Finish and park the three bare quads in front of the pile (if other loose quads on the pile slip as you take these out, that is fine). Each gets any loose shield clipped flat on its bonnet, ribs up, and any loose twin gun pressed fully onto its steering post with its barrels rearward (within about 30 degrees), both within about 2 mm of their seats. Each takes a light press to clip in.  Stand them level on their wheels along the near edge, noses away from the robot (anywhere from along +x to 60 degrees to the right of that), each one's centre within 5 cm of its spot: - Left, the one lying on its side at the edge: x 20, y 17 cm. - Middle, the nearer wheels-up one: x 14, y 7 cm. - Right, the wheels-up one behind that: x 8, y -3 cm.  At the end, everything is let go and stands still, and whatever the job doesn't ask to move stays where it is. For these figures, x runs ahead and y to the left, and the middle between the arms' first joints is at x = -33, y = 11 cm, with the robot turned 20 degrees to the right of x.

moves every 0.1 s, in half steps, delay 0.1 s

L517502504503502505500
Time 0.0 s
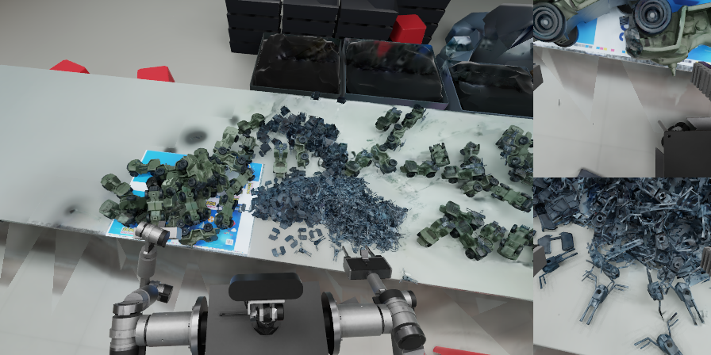C556 R594801368496560580600501505093e615782243 L392801377496595531600502504092e389786319

L537504507504504509500
L566506515506506518500
L587508522508508525500
L604510528511512530494
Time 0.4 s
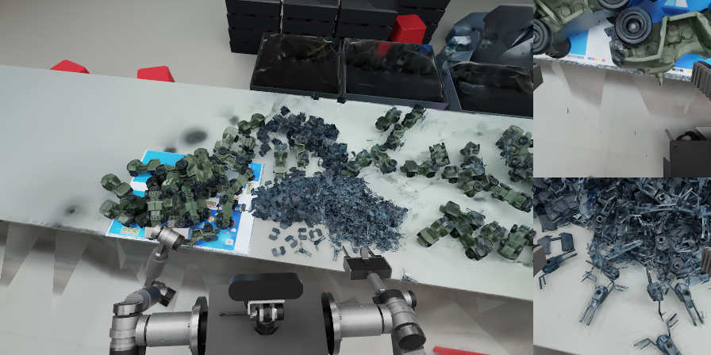C556 R594801368496560580600501505093e615782243 L402801380487593536599513502092e393786320

L612512532513512530494
L609518542513512530495
L606526547513512532500
L595530557513510532500
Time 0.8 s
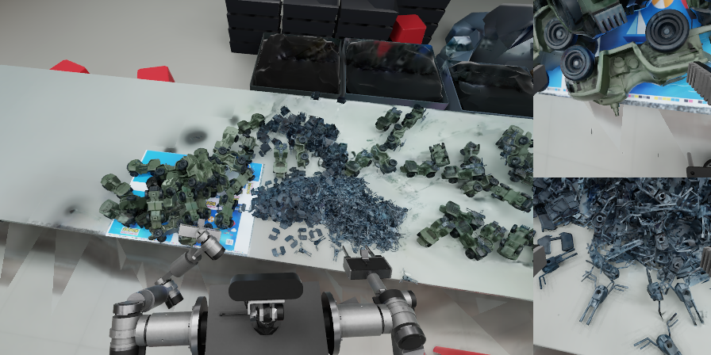C556 R594801368496560580600501505093e615782243 L425805388470584545594535497086e406786323

L589534564511510530500e584490503
L586538569512510528500e590488496
L582544568512510528500
L573544570510508525500
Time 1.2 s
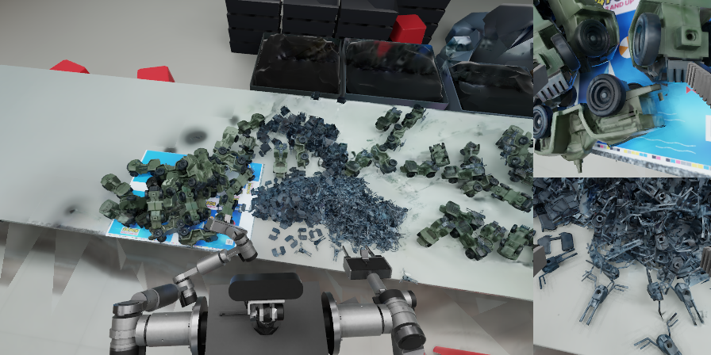C556 R594801368496560580600501505093e615782243 L443814402456571555583555495086e422782325

L569542571511508523500
L536542561506506516500e568472499
L501540552502504509500e543484494
L491532537
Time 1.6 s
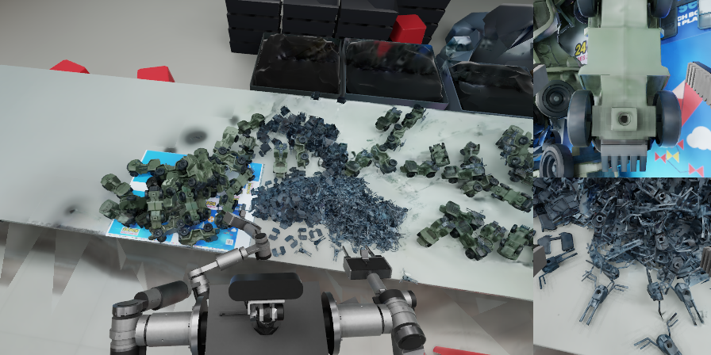C556 R594801368496560580600501505093e615782243 L453823417450560562574567496086e435776328

L485522527
L488512514
L498504501e507500496
Le508502494
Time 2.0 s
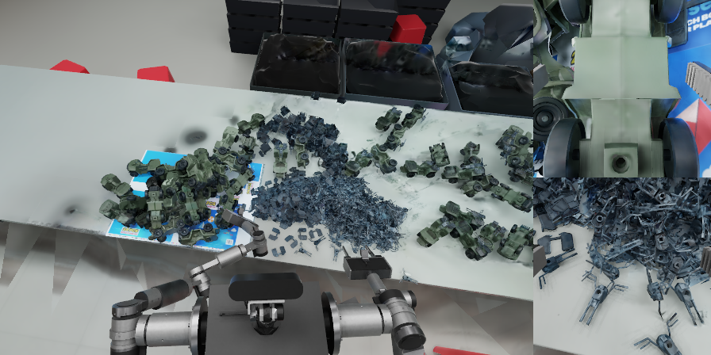C556 R594801368496560580600501505093e615782243 L450827422449559563573568496086e436774328

hold
hold
hold
hold
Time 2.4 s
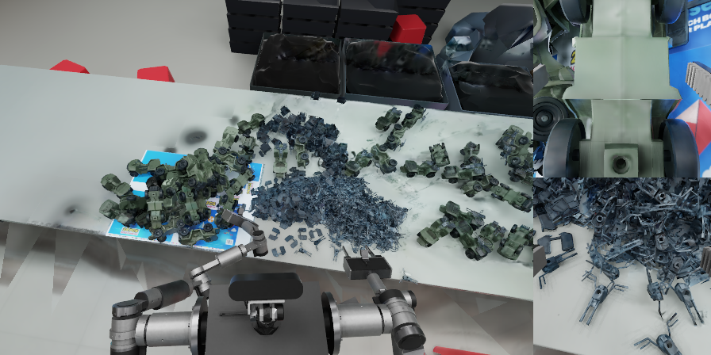C556 R594801368496560580600501505093e615782243 L450827422449559563574568496086e437775328

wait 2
L494512509
L488524516499502498500
L488522514
L489516510
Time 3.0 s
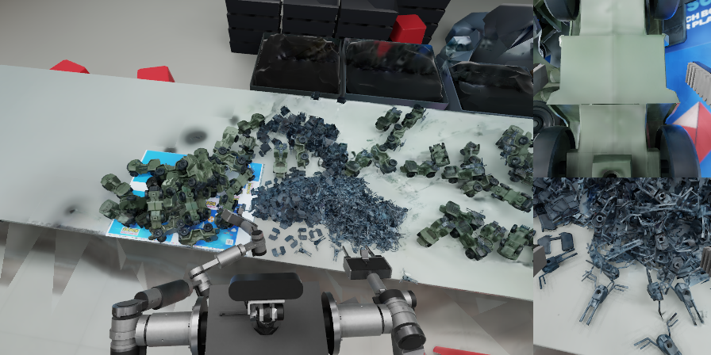C556 R594801368496560580600501505093e615782243 L449831423450560562574567494086e436775328

L495506505
Le500508492
L500500500500502498460e502508490
L502500500500502498460
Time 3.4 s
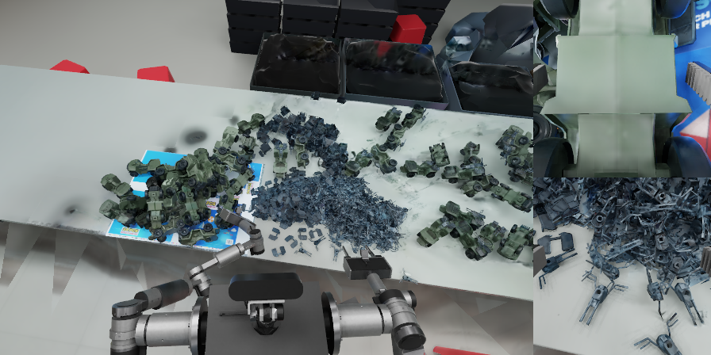C556 R594801368496560580600501505093e615782243 L448832424450560563574567494080e436775328

L500502500500500500460
L500500500500500500460
L500500500500500500460
L500500500500500500460
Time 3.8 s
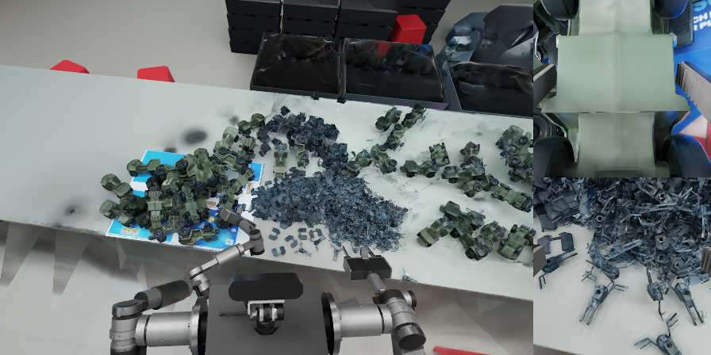C556 R594801368496560580600501505093e615782243 L448832424451560563574567494074e436775328

L500482500
L500462500
L500432500
L502410500500502500490
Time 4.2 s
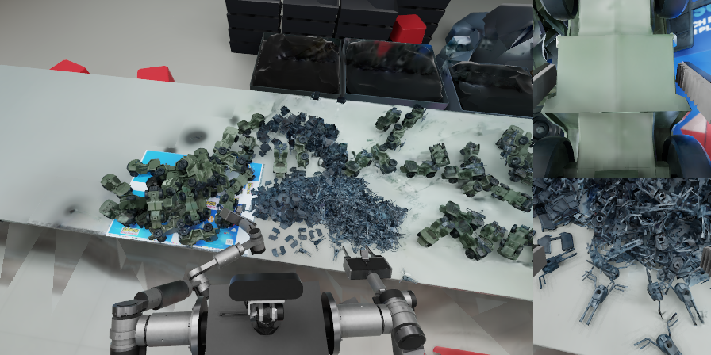C556 R594801368496560580600501505093e615782243 L448827424451561563574567493073e434777327

L517404490511520497490
L533408477520538495490
R486494505492496506495 L541434461526554494490e417582419
R471490509486494515495 L552450455534564494490e394582403
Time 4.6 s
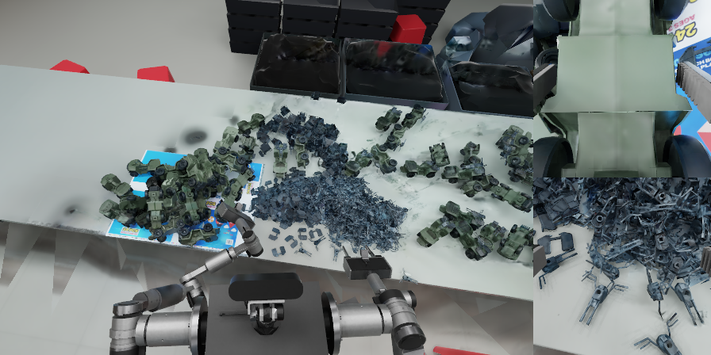C556 R594801367495561579600502505092e616783247 L454806421468554578574565485074e424783322

R445476523477490527486e504570674 L554466450534566494490
R423472528462484538488e498566745 L553464452533568494490
R405452542457478547480 L555462452534570494490e355512437
R395454540452478552484 L558460451534570494490e371498439
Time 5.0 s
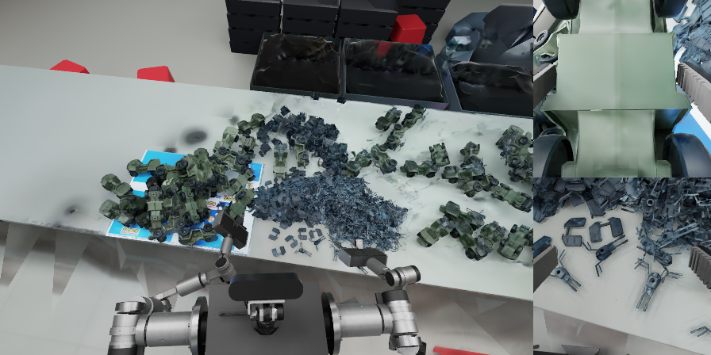C556 R581797371473574561596527510075e615793282 L467796411516532594565568466074e397793307

R390448543449476553482 L556460448536570495490
R390454536447476555487 L556458448536570495490
R389452538447478555488 L555460452534566494490
R435472521471486532492 L532478471519538499490e512514462
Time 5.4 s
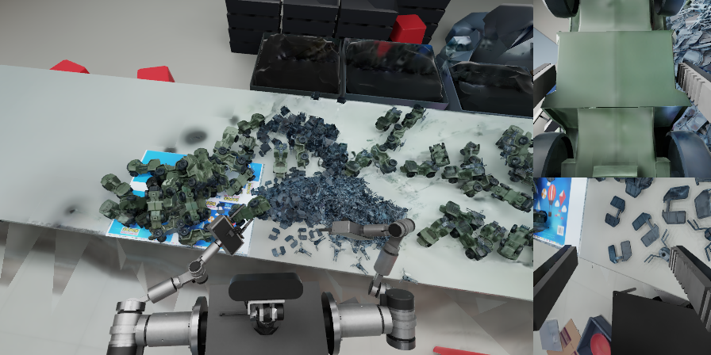C556 R558787380434572524574567505053e605789322 L480785401563505577548576456074e375791298

R439472522471486532500 L534478469519538499490
R453480515475490525500 L527480476514532495490
R435470521469486531500 L533472467522542495490e549512510
R405460532453480548500 L551460453533564492490e554500555
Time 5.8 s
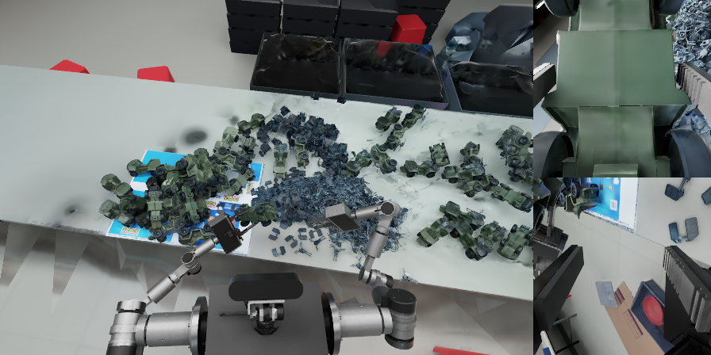C556 R545782384418557502557582495048e596783334 L487781394582494556537581454074e380793295

R394452537449478553500 L553456453533564492490
R397452534450478551500 L545452460529556491490
R408464522461484540500 L532466471520540495490
R419476511475488527500 L521478483513526497490
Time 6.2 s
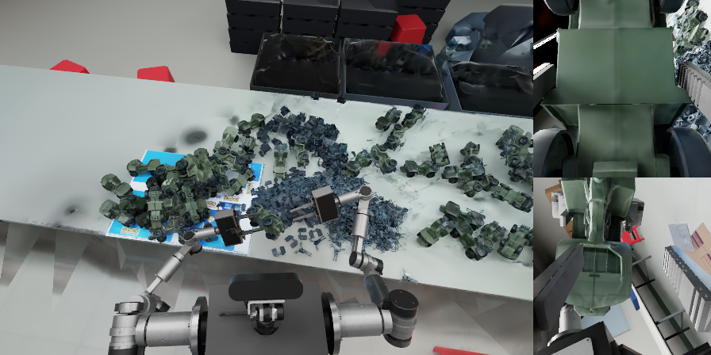C556 R524774391406520474528591469048e587774344 L496774385597482514522589460075e388791310

R437490497486494513500 L510490492507514498490
R453498488 L502494500
R478502490
R494502499
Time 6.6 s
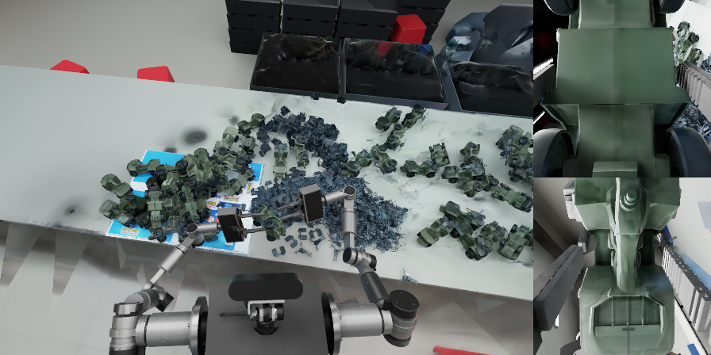C556 R512772390405509469521590462048e581771346 L499772383598481504519590462075e391788317

hold
hold
R491500494500500502494
R480502489499498504494
R468504482499498506490
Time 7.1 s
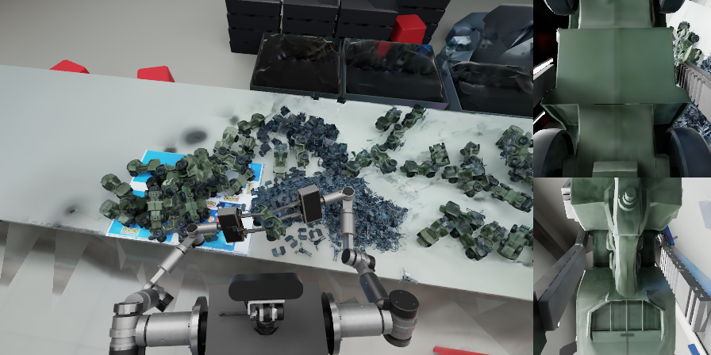C556 R510772390405508469520590462044e580772345 L499772383598481504519590462075e391788317

R462502478499500506492
R469502482497498503493
R480502489500498502495
R491502496
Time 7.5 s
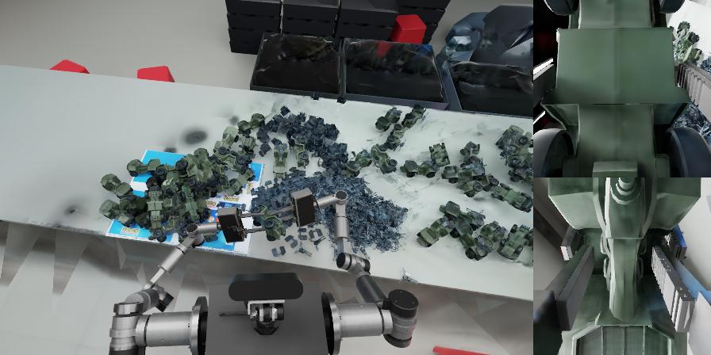C556 R503773386405504468517591461034e576774342 L499772383598481504519590462075e391788317

hold
R500500500500500500467
R498500500500500500467
R498500500500500500478
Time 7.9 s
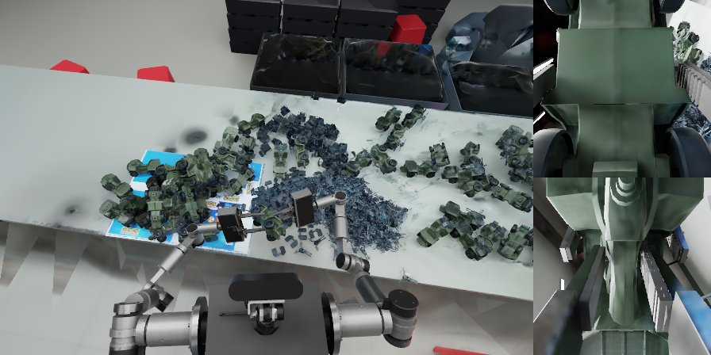C556 R503773386405504468517591461020e575774342 L499772383598481504519590462075e391788317

R500500500500500500482
R500498500500500500482
R500498500500500500482
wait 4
L500502500500500500514
L498500500500500500514
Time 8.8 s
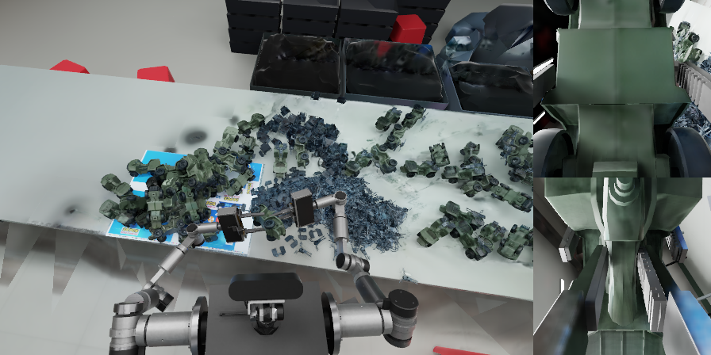C556 R503773386405504468517591461018e575774342 L498772383598481504520590462076e390788317

L480504497500500500511
L461508499
L432516499498496501500
L412520498493494502500
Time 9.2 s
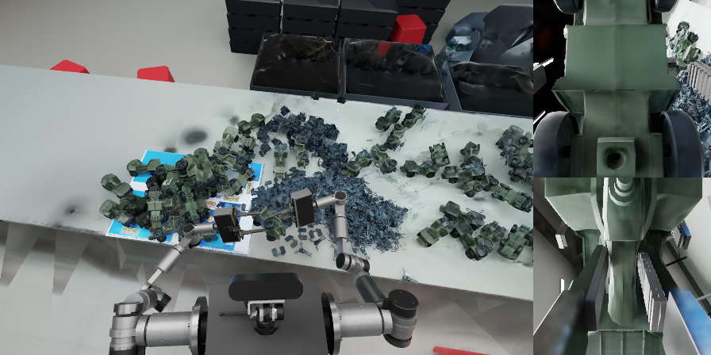C556 R503773386405504468517591461018e575774342 L492773383598481505520590462088e387788314

L419530509472476505490
L435532514451458508490
R496514501505502489490 L442538516439450512483
R491526502510504478490 L448538518435446513487e393462432
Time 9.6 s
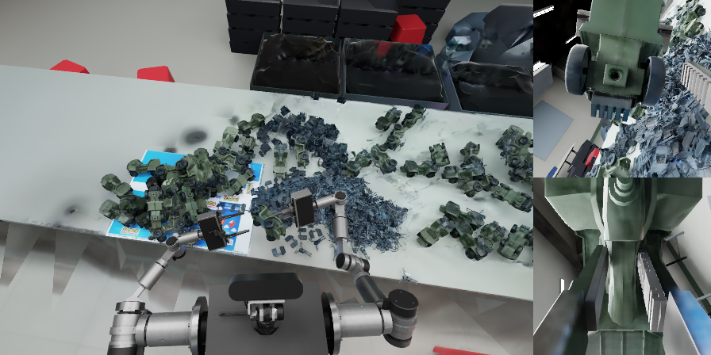C556 R503773386405506468518591462018e575774342 L477778386595490530527579444077e372788301

R485548502519506457490 L450538518435444513484
R481564503527508443490 L449532524437444511488
R478576505534510432490 L445532523437444513487
R478582507535510426490 L433526530435438514491e501464570
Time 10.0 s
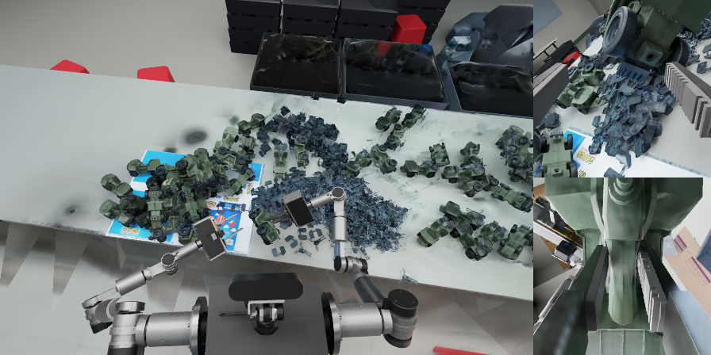C556 R499785387412543477548584474018e572775340 L468784390576517562547551428057e351773303

R476582506536510422490 L435560514418438516491e559526560
R476580506536510422490 L442564502414440515494e595536584
R479578509535510424490 L446554501419442517495e615518607
R480578507535508424490 L453538507424444514500e625498612
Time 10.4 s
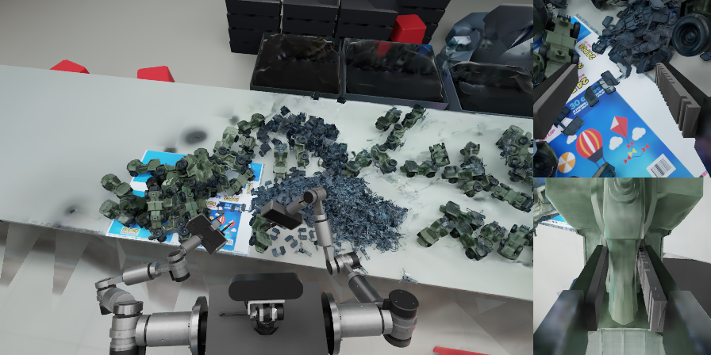C556 R495803388451587500586549486018e563773338 L455793395542559569575520437047e359770319

R480578507535508428490 L460524513434446510500
R480578507534508432490 L459524515436446509500
R486576505520504460490 L464520512442452508500e598470562
R491572502508500485490 L468516511449458508500e587472547
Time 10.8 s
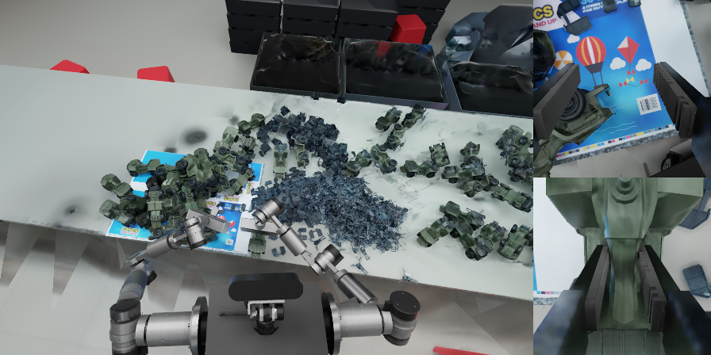C556 R490820389499597523599505487018e548766335 L444800398512590541595502469046e382766339

R500556500e489514477 L480514505462472505500
R500534498e495512480 L491506504477482502500
R498516500 L496502501489490501500
hold
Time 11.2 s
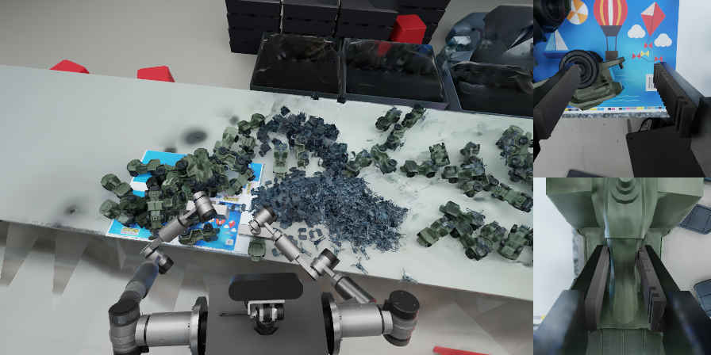C556 R490830390503597526599500486018e545768332 L440803399502598519599500488046e393761345

hold
hold
R500498500502500500526
R500498500502498500526
R501482494498500500520
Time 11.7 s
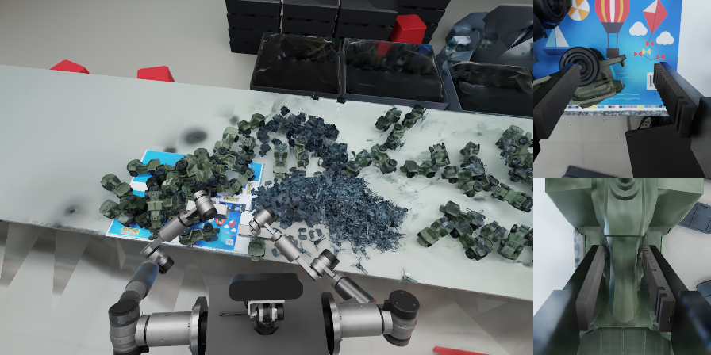C556 R490830389503597526599501487030e545768331 L440803399501598518599501489046e393761346

R499458489500500500507
R509440490502482500500
R517428492500464500500
R534446504500438500491
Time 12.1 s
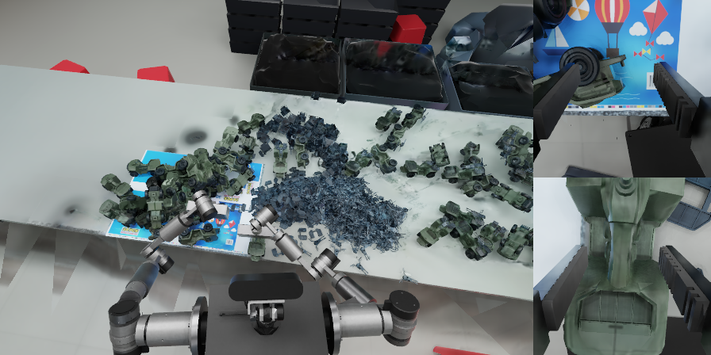C556 R491821387501597525600500497043e547768333 L440803399502598518599501489046e393761346

R547466518502414500491
R555502520502406500492e584538519
R559530521502400500495e589536514
R551556517502410500500
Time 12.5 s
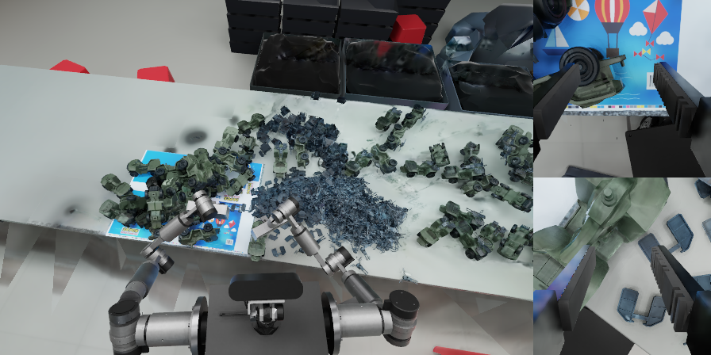C556 R500816390485596521580499560033e561773338 L440803399502598518599501489046e393761346

R551574517500420500500
R530580514500446500500
R508584510500470500500
R495570505500486500500
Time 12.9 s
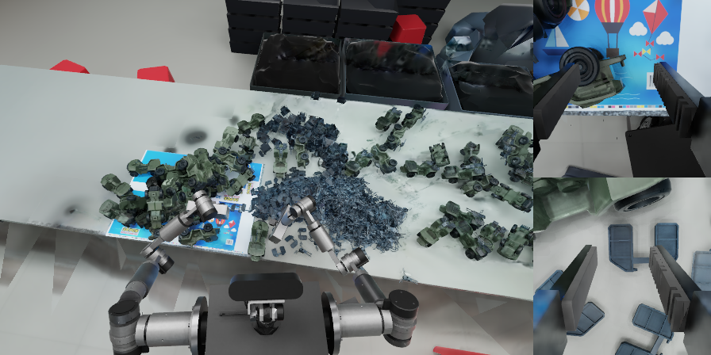C556 R508832394476596512541499591032e574778340 L440803399502598518599501489046e393761346

R491550504
R495526503
R498506500
hold
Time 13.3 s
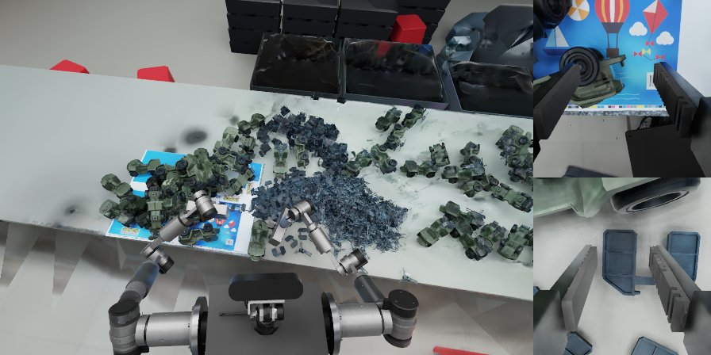C556 R507840395475596510539500592031e574779338 L440803399502598518599501489046e393761346

hold
R500502498
R499504498
R498506500
R498506500
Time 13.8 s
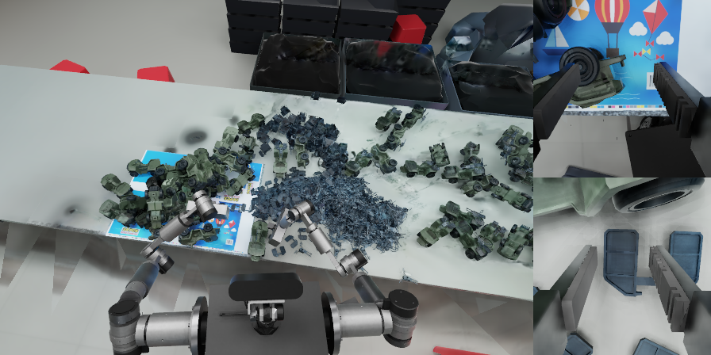C556 R506841395475596511538500592031e574779338 L440803399502598518599501489046e393761346

R498506500
R498506500502502499500
R498506500
R499506498
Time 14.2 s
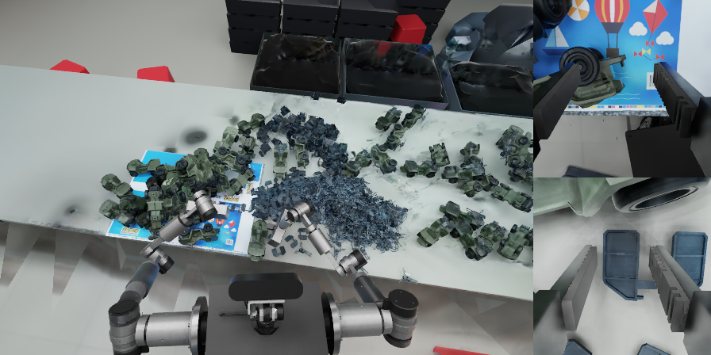C556 R506842395476596511539499592031e574779338 L440803399502598518599501489046e393761346

R498504500
R498504500
hold
R500504500
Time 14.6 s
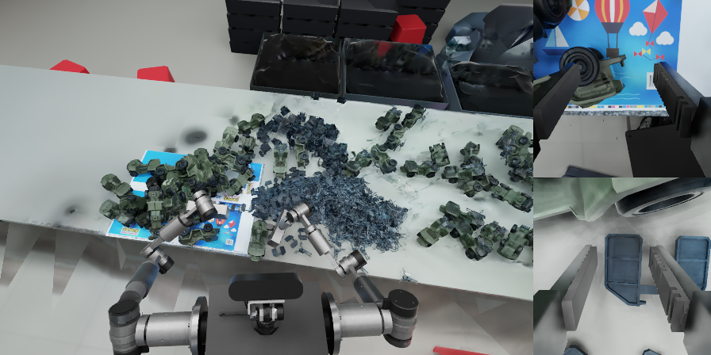C556 R506843395476596512539499592031e573779337 L440803399502598518599501489046e393761346

R498506500
R498506500500502500500
R498506500
R500500500
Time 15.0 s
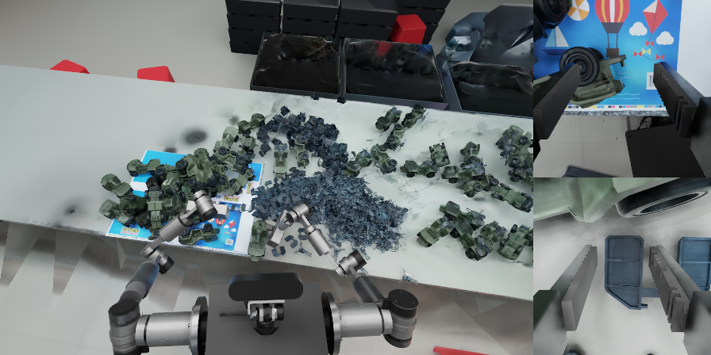C556 R505844395476596512539499592031e573779337 L440803399502598518599501489046e393761346

R500500500
R500500498
R502498499
hold
hold
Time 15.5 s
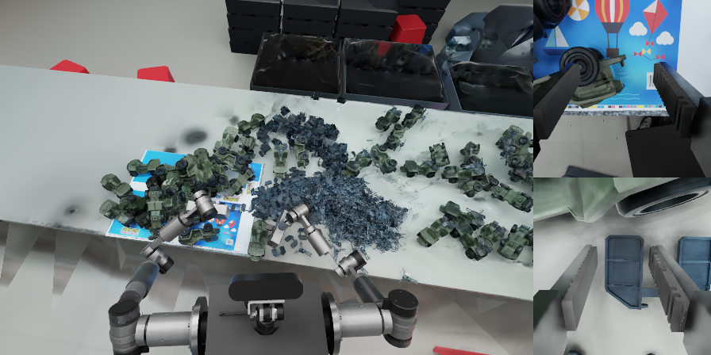C556 R505844395476596512540498592031e573780337 L440803399502598518599501489046e393761346

hold
R500502500
hold
R498500500500500500488
R500502500500500500488
R500500500500500500494
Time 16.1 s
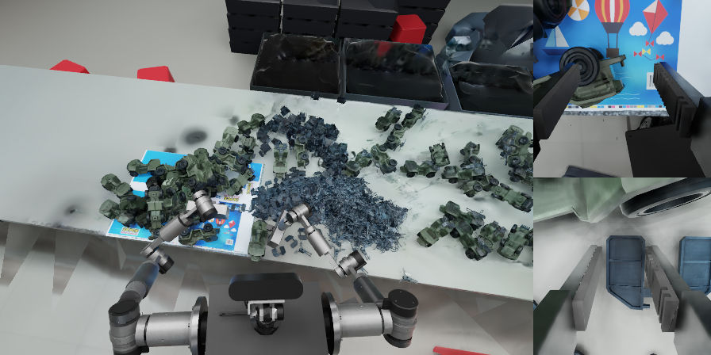C556 R505844395476596512539499592024e573780337 L440803399502598518599501489046e393761346

hold
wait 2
R498496491
R496492483
R497498479
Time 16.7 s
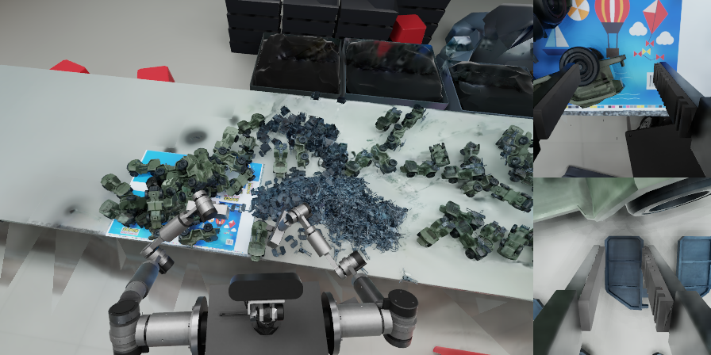C556 R505844393476596511540499592022e573780336 L440803399502598518599501489046e393761346

R498504477
R500504485
hold
hold
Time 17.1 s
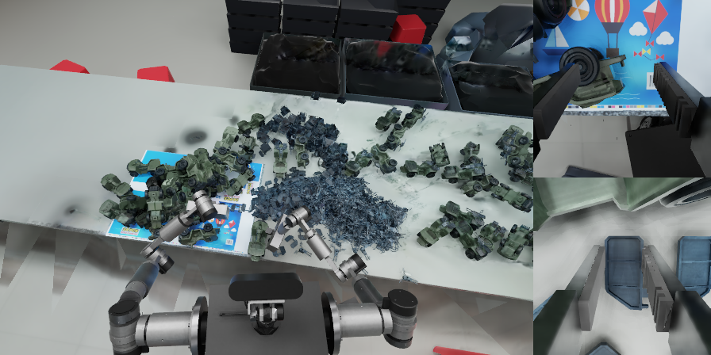C556 R505844390476596512540499592022e574782334 L440803399502598518599501489046e393761346

hold
R500498500500502500509
R500498500500502500509
R502480500498500500512
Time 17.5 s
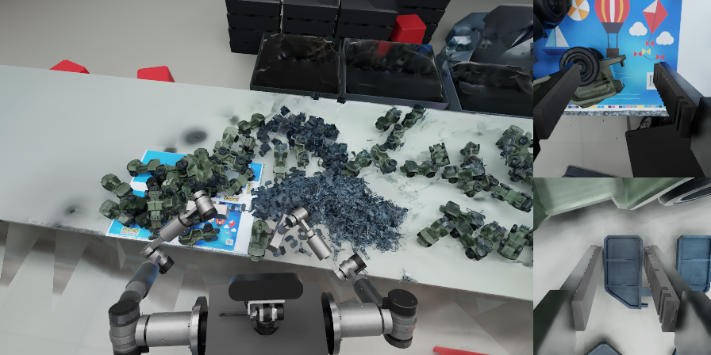C556 R505844390476596512540499592028e574782335 L440803399502598518599501489046e393761346

R506460501498500500508
R523446508500500502540
R540438514500500502539
R529480516500502500529
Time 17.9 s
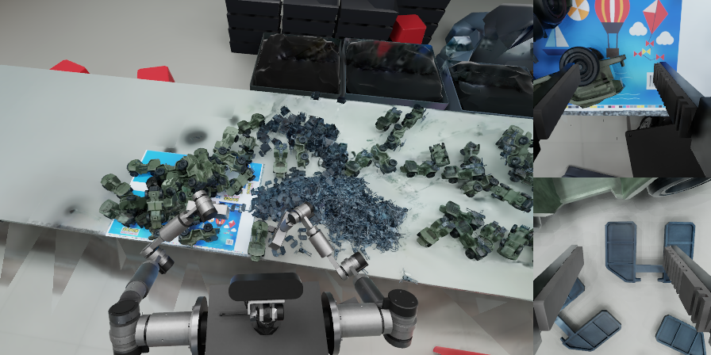C556 R509836390477597510540500592054e575781336 L440803399502598518599501489046e393761346

R513522514500502500516
R500540508
R492542506
R493524502
